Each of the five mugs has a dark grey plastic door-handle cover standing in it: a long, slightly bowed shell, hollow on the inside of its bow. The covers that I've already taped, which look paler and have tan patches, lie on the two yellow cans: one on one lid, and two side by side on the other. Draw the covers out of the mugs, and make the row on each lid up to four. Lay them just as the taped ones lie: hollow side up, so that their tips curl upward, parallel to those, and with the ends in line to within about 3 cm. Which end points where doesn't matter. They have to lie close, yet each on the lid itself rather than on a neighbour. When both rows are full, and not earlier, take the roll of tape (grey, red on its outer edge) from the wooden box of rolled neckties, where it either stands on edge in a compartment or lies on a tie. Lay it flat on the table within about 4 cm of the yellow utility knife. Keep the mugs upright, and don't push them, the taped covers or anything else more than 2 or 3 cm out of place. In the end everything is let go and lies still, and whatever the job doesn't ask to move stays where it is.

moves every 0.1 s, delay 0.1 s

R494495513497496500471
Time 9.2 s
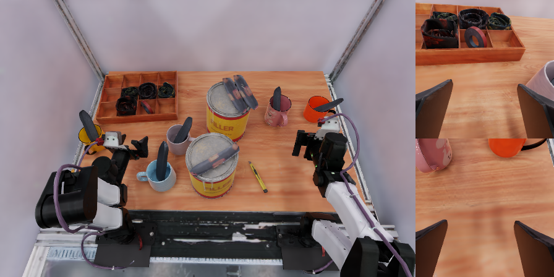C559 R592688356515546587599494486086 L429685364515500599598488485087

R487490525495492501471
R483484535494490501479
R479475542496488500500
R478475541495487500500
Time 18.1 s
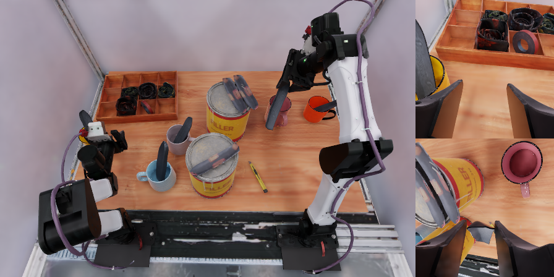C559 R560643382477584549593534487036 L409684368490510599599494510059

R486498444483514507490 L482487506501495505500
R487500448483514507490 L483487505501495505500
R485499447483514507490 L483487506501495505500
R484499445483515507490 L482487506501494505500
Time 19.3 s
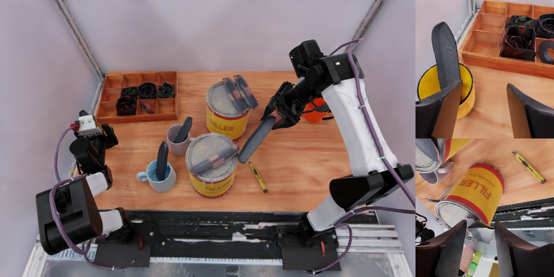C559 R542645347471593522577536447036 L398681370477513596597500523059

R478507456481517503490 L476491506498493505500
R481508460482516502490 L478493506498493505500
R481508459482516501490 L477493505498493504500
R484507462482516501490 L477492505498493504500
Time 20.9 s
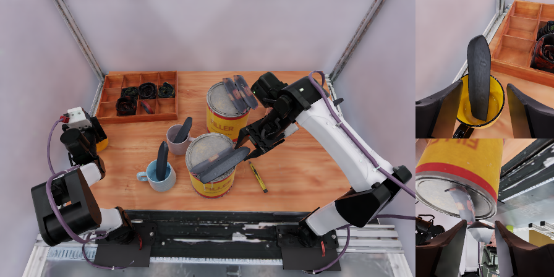C559 R523651326469595497555516418036 L385679372463517591593506537059

R507501484494504497490 L491492503501498503500
R507500485495503497490 L492492503501499503500
R508500485495502497490 L493491504501499503500
R508500485495502497490 L493490504501499503500
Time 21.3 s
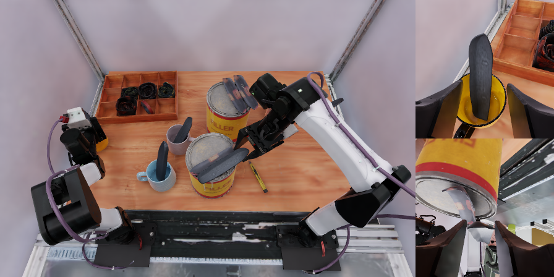C559 R522651325469595496553514416036 L385680372462518591593506537059

R508500486496502497490 L494491503501499503500
R506501490497501498490 L496495501
R504501495 L498500500
R501502499
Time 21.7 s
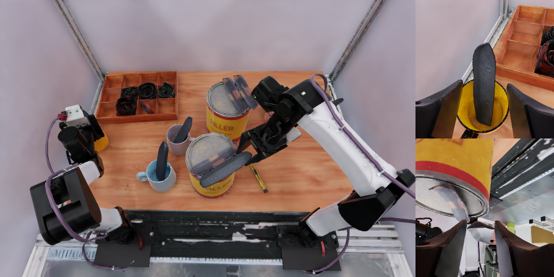C559 R524651322470595494552511415036 L383677373461516591592508538059

hold
R499501502
R499501502
R499501502
R499501502
R499501502
R499501502
R499501502
R499501502
R499508502 L495502510502501500500
R499512503502500500490 L492504519502502499500
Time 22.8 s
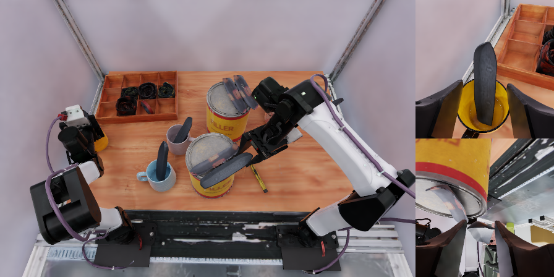C559 R524651321471595493552510415036 L383678373461516591592509538059

R499513503 L491503521503503500500
R498510504504500501490 L492498520504503500500
R497505505505500502490 L495491519506503501500
R498503505505500502490 L496489519506503501500
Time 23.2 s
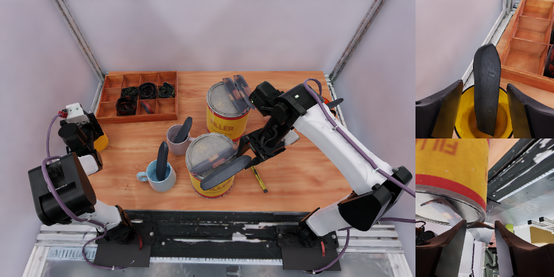C559 R524656322472596491552507415036 L379682378461519590592508538059

R498501504504500502490 L497491517506503501500
R499501504504500501490 L499493513505503500500
R499502504504500501490 L500494512504503500500
R499504504504500501490 L500493512504502500500
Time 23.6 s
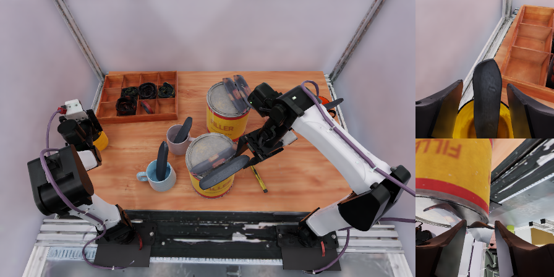C559 R523658323471595492552508415036 L378682382462517591592508538059

R499504503503500501490 L500492509504502500500
R499503504503500501490 L501493506504502500500
R499501503503500501490 L503494504503502500500
R500501503503500501490 L503494504503502500500
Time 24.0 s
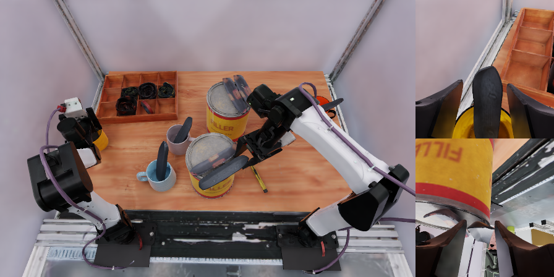C559 R523659323471595492552509415036 L377682384462516591592508537059

R500501502503500500490 L503495503503502500500
L503495503503502500500
R501499502503500500490 L503495503502502500500
L503496502
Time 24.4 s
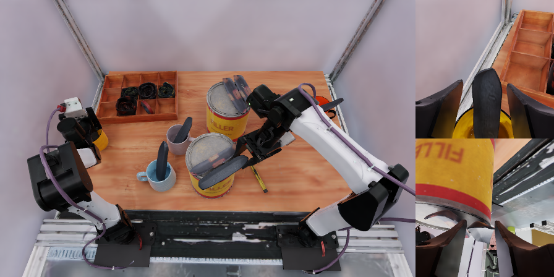C559 R523660323471595492552509415036 L377681385462515591593508537059

L502498501
L502498501
L501499501
R501498500
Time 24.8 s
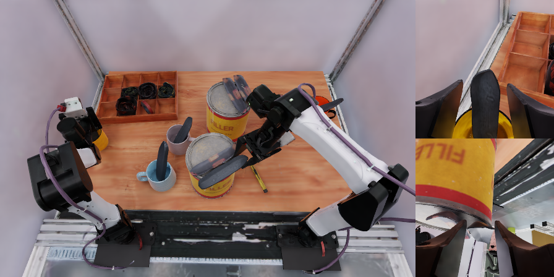C559 R523660324471596493552510415036 L377681385463514592593508536059

R500498499
hold
hold
hold
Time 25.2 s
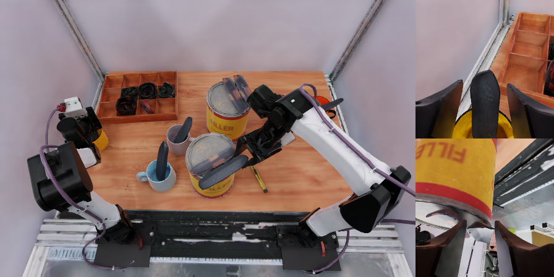C559 R523660324471596495552511416036 L377681385463514592593508536059

hold
hold
R500500500500500500514 L500500499500500500460
L500499500500500500460
L500499500500500500460
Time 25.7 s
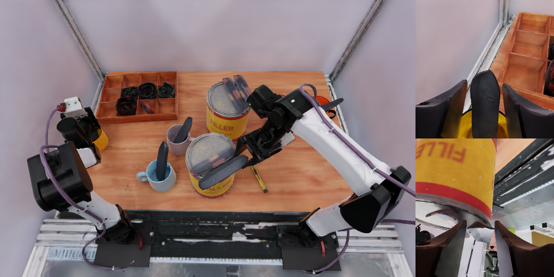C559 R523660324471596495552511416042 L377680385463514592593508536042

R500500500500500500492 L500500500500500500465
R500500500500500500491 L500500500500500500465
R500500500500500500493 L500500499500500500465
hold
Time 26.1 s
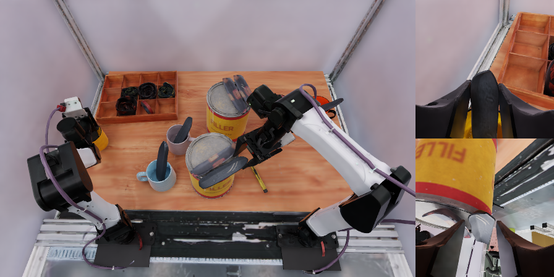C559 R523660324471596495552511416040 L377680385463514592593508536036

hold
hold
R501493500 L506486500499504502490
R503485499 L511473499498509505490
R502470504502500502500 L515463502496513507490
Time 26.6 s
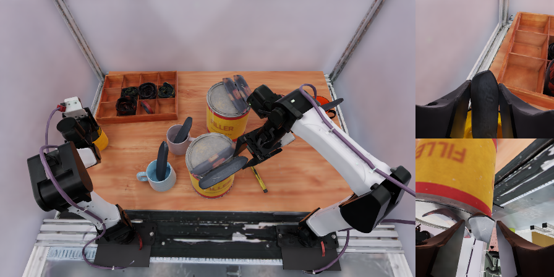C559 R523659324471596495552511416040 L378680385464514592593507535036

R502457510505500504500 L517457505494515509490
R512474516505493501500 L519467505490515508490
R525500518503485496500 L522481504486515507490
R536522519501478491500 L529492500483515506490
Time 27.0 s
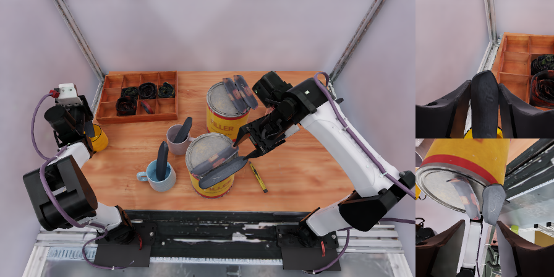C559 R523648327466594502553521418040 L381662388475509596596515524036

R538528520502473490500 L534496497482515505490
R538526518504469490500 L542498493482515505490
R539525518504468490500 L546497490482515505490
R530518512503475493500 L534504489485511504490
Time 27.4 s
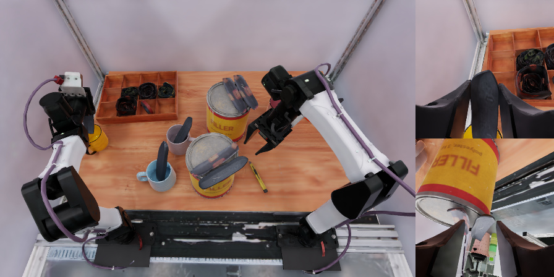C559 R533655333473596499569518430040 L391655389487518597597521509036

R530517513502476493500 L535507487485510504490
R531515514503476493500 L536510485484509504490
R527513513502479493500 L532510487485508504490
R530514516502478493500 L535504486487508505490
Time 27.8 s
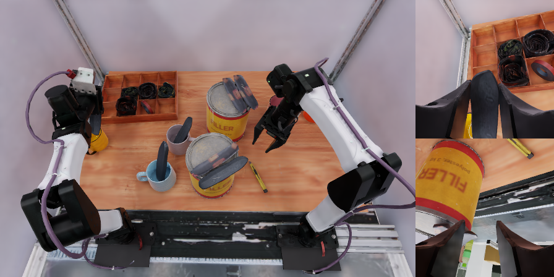C559 R540660337479598497583516446040 L402654387498528596597524496036

R532513518502476492500 L534502484487507506490
R529509516502480494500 L527505485488506505490
R532509518502479493500 L531504484488507506490
R534509518502477492500 L531505482487506506490
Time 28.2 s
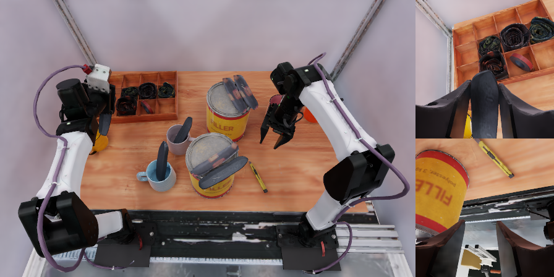C559 R547664342485599496592512462040 L414652385506536593595526484036

R530507516502480493500 L526506483488505505490
R533508518501478492500 L531505482488506506490
R536508519501477491500 L530505480488506506490
R531506517501480493500 L524506482489504506490
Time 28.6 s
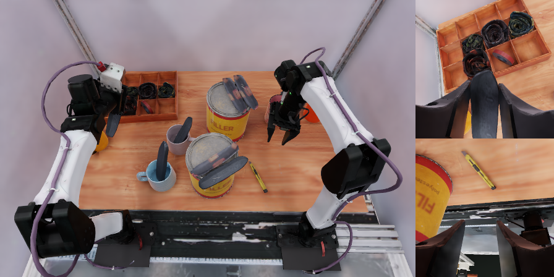C559 R555666346492600496598507479040 L425651382512543589593526475036

R534507518500478492500 L528505481489506506490
R537506519500477491500 L529504480488505507490
R532505518500480492500 L523504482489504506490
R535505519500479491500 L528505481489505506490
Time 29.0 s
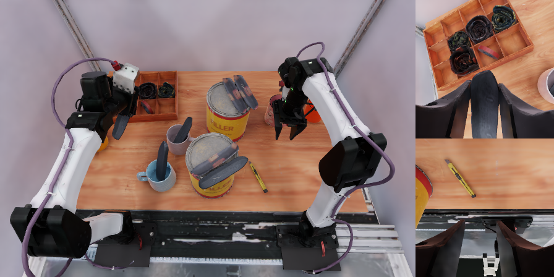C559 R562668351499600497600501497040 L436650378517550585590527466036

R537505520499477491500 L527509480487505506490
R532503519500480492500 L521512482488503506490
R535504521499479492500 L527511481487505506490
R537504522499477491500 L527513481486504506490
